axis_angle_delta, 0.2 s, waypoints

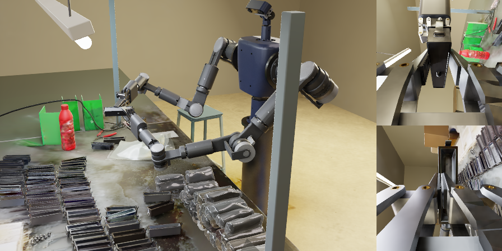R 673 -127 388, 58 79 -18, -4 -19 -98, 2. L 648 -93 369, 18 -97 18, -5 -19 -98, 28. Camera 984 1681 956, -32 -88 -34, -94 34 0

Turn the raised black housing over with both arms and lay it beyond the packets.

right position: -0.1 -0.2 -0.2; rotation: 0.97 -0.26 -0.01 8.3; gripper: 0.0
left position: 0.0 0.1 0.4; rotation: 0.96 -0.28 0.00 8.2; gripper: 2.3
